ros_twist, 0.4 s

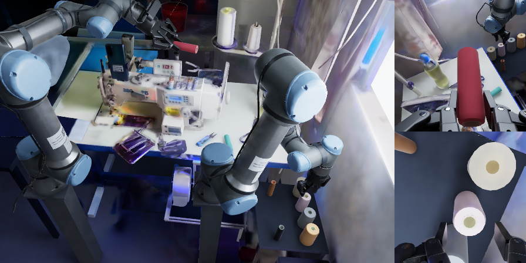R 42 -736 125, 1 0 -100, 34 -94 0, 54. L 355 -166 615, -9 -82 -56, -91 30 -29, 30. Camera -722 -267 1242, 70 1 -71, 4 -100 2

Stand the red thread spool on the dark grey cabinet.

right_twist: {linear: {x: 0.000, y: 0.000, z: 0.000}, angular: {x: 0.00, y: 0.00, z: 0.00}}
right_gripper: {position: 0.054}
left_twist: {linear: {x: -0.090, y: -0.100, z: -0.015}, angular: {x: -0.17, y: -0.01, z: -0.34}}
left_gripper: {position: 0.000}
